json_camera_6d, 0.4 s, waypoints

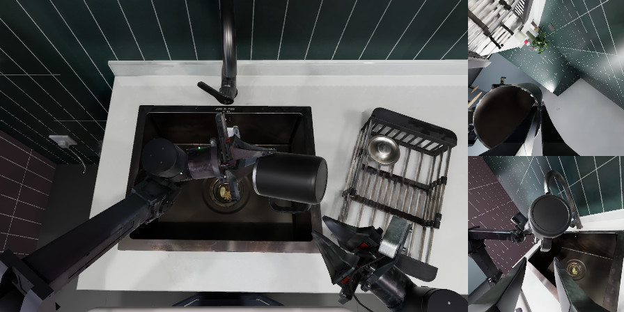R 158 128 521, -73 -63 27, 60 -40 69, 44. L 64 -3 544, 98 -13 -13, -17 -91 -37, 7. Camera 758, -1 -37 -93
{"right": {"position": [0.158, 0.128, 0.521], "rotation": [0.330, -0.666, -0.669, 0.601, -0.399, 0.693], "gripper": 0.044}, "left": {"position": [0.064, -0.003, 0.544], "rotation": [0.068, -0.390, 0.918, -0.172, -0.911, -0.374], "gripper": 0.007}}

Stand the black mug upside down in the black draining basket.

{"right": {"position": [0.140, 0.115, 0.543], "rotation": [0.437, -0.668, -0.602, 0.517, -0.362, 0.776], "gripper": 0.044}, "left": {"position": [0.064, -0.003, 0.544], "rotation": [0.069, -0.390, 0.918, -0.173, -0.911, -0.374], "gripper": 0.000}}
